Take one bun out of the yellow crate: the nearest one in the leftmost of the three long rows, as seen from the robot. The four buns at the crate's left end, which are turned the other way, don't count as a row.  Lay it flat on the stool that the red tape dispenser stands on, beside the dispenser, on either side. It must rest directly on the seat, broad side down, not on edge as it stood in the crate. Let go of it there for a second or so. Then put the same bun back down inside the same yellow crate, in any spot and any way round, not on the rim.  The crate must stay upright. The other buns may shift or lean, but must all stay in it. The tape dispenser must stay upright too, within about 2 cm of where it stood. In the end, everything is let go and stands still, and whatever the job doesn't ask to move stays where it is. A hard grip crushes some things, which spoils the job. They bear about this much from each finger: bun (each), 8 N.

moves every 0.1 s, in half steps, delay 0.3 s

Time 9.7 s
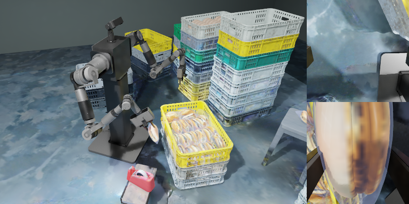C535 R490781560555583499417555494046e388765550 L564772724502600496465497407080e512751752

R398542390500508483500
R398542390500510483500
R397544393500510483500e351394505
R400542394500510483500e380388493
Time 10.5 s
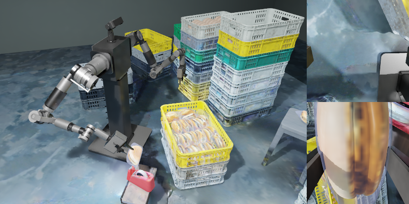C535 R457789513583555488445584503046e320736545 L564772724502600496465497407080e512751752

R456520450502508489500e505558596
R461528446505514485500
R452542432501508480500
R454556427503514478500
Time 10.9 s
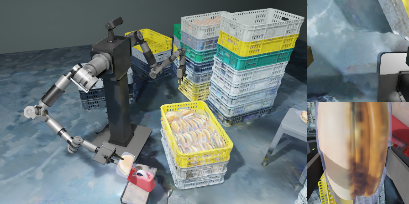C535 R444796500585550485450587505046e317733551 L564772724502600496465497407080e512751752

R467566438501514478500
R482570456501510480500
R492574467502510482500
R503570480500508487500
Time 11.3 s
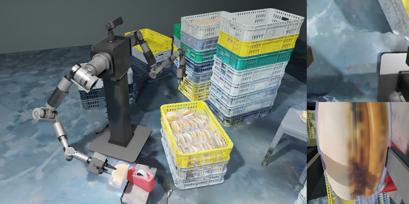C535 R435807486591537480464593505046e326747562 L564772724502600496465497407080e512751752

R511566490500506489500
R512552493501506491500
R511544494502506493500
R508528499500502494500
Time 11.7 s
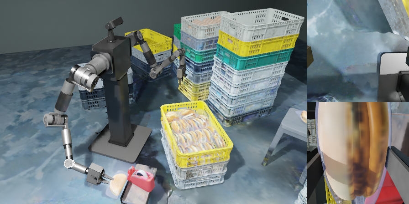C535 R433822481593527476473596506046e340757563 L564772724502600496465497407080e512751752

R506516498
R504506499
hold
hold
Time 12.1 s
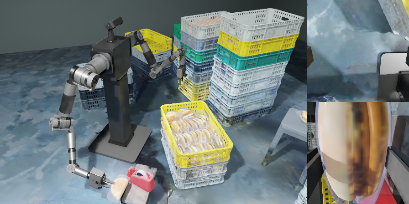C535 R435829481593524474477597507046e348761562 L564772724502600496465497407080e512751752

hold
R506504500
R509510501499500498500
R521520505499500496500
R530528506498502494500
R538534505499502492500
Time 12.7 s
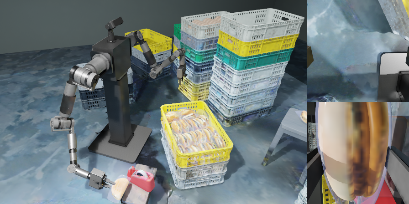C535 R435829481594524474477597506046e350761561 L564772724502600496465497407080e512751752

R543538506499500492500
R537534503
R530530500501502496500
R521524499
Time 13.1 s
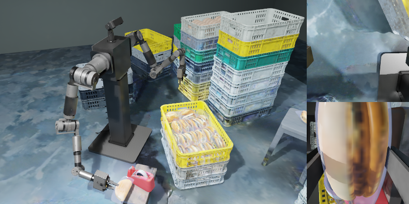C535 R442837483595518473482598504046e361764557 L564772724502600496465497407080e512751752

R513518495
R507510495
R505506496
R502504499500500500526
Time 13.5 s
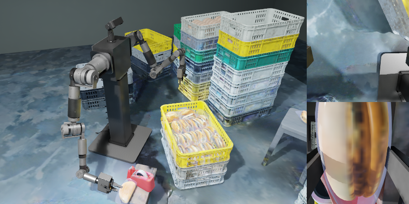C535 R446843483595517472484599505046e371765551 L564772724502600496465497407080e512751752

R502500499500500500526
R500500500500500500508
hold
hold
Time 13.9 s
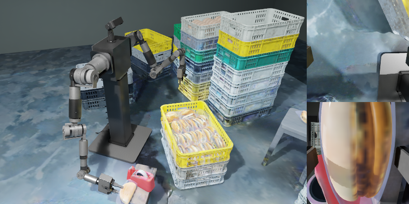C535 R447844483595517472484599505072e374765548 L564772724502600496465497407080e512751752

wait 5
R506502498
R511504496
R511502496500500500495
R508500497500500500495
R502500499499500498494
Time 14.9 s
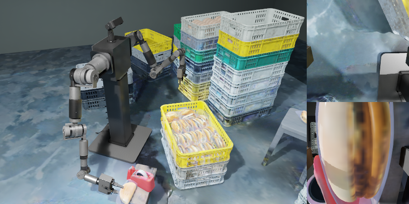C535 R447844483595517472484599505072e375765547 L564772724502600496465497407080e512751752

R500500500499500498494e505498492
R502498495500500500494
R505504507499496503494
R501500502500500500494
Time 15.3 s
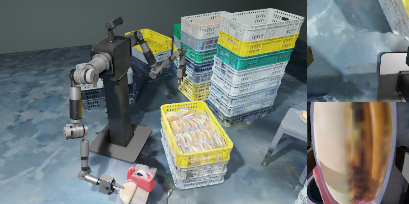C535 R448845482594516471485599505063e377764545 L564772724502600496465497407080e512751752

R499498498500500500494
R499500498500500500494
R500500500500500500494
R500500500500500500494
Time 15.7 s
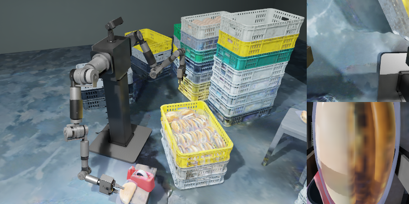C535 R449844482595516472484599504054e377764545 L564772724502600496465497407080e512751752

R500500500500500500494
hold
hold
hold
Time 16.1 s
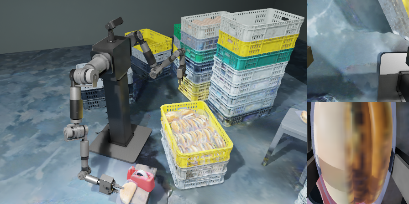C535 R449845482595516472484599504048e376764545 L564772724502600496465497407080e512751752

R496486499500500500507
R491470499
R476446504
R467426503
R470442505
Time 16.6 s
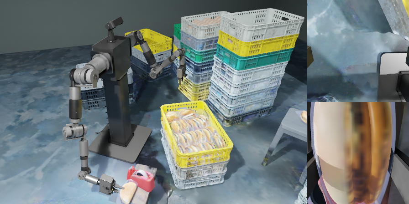C535 R448841481595516472484599504047e370764550 L564772724502600496465497407080e512751752

R479464506
R488486502
R494496502
hold
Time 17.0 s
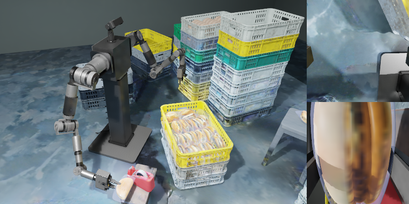C535 R444829481595516473484599504047e356763558 L564772724502600496465497407080e512751752

hold
hold
hold
R500496500501498502500
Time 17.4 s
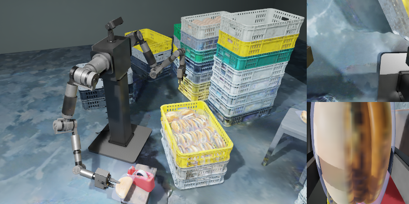C535 R443828481595516473484599504047e353762559 L564772724502600496465497407080e512751752

R497492499
R492480501500492506500
R490472502501488508500
R484458502498484511500
R482450504499480515500
R482442509500476517500
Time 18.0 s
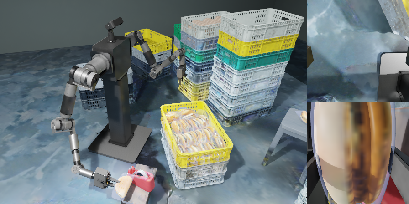C535 R442824481595520477481598504047e348759557 L564772724502600496465497407080e512751752

R483436511499474520500
R492434524497474522500
R501436538498476524500
R517444553498480524500
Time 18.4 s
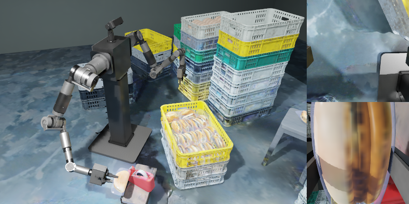C535 R440812483595531493469595502047e334749550 L564772724502600496465497407080e512751752

R530448564498482524500
R545456584498486524500
R556464595496488525500e487430428
R567468608494490525500e514426399
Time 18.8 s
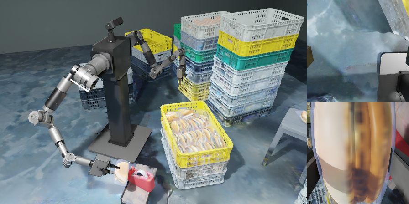C535 R444800494588548506452588497047e323734537 L564772724502600496465497407080e512751752

R570474598493492522500
R548476568493490511500
R552474566493490511500
R542484551497498510500
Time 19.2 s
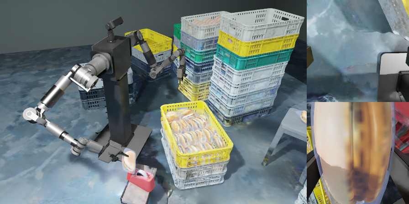C535 R455795512578562509438578496047e322722524 L564772724502600496465497407080e512751752

R562470560493496511500
R577472595497496520500
R602454612495496515500
R606452615497496516500
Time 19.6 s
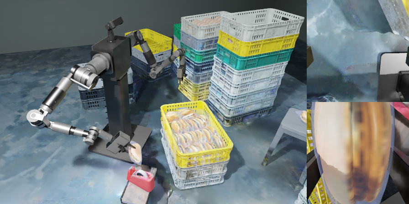C535 R463793528566574510427567491047e337727515 L564772724502600496465497407080e512751752

R609450618497494514500
R607452619497494514500e732586569
R604454622500494517500e733554583
R603456624501496519500
